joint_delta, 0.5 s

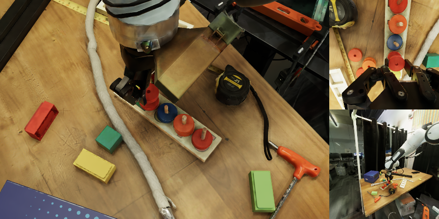R joints 6 14 -7 -123 2 139 86, 567 -8 57, 0 1 -100, 100 4 0, 35. Camera 763 201 546, -34 -30 -89, -66 75 0

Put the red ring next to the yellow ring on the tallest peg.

R573471527518480454616489
